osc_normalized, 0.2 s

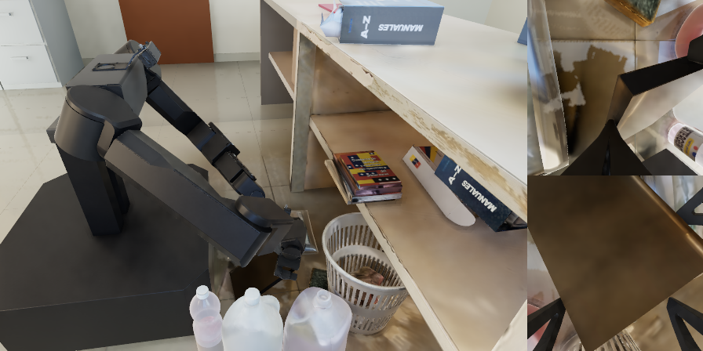R 427 -159 -245, -3 34 -94, 35 88 31, 100. L 378 -48 -260, 14 -44 -89, -5 -90 44, 0. Camera 252 -850 573, 12 82 -56, 99 -14 0

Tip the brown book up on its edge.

[-0.056, -0.012, 0.066, -0.011, 0.032, 0.020, -1.00, -0.055, -0.008, 0.073, 0.001, 0.003, 0.009, 1.00]
